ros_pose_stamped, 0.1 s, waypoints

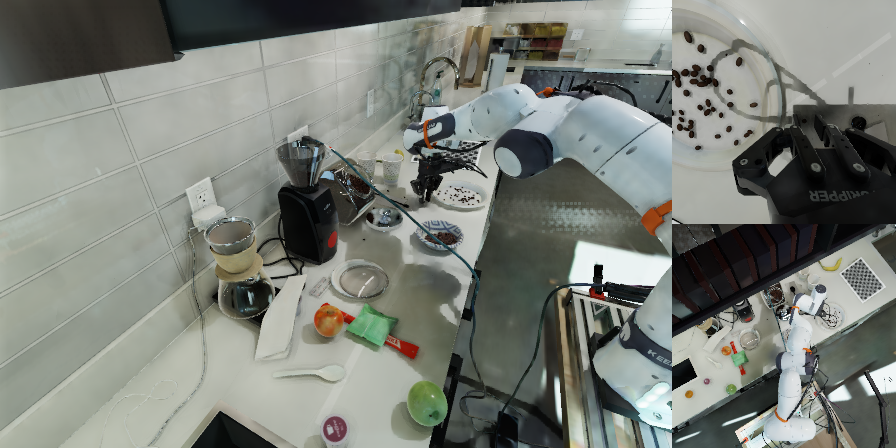R 545 -545 17, -2 2 -100, 62 78 1, 28. Camera 348 574 640, 39 -74 -55, -90 -44 -3
pose: {position: {x: 0.5447, y: -0.5445, z: 0.0167}, orientation: {x: -0.328, y: -0.945, z: -0.009, w: 0.011}}
gripper: {position: 0.0281}

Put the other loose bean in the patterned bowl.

pose: {position: {x: 0.5459, y: -0.5465, z: 0.0092}, orientation: {x: -0.324, y: -0.946, z: -0.001, w: 0.002}}
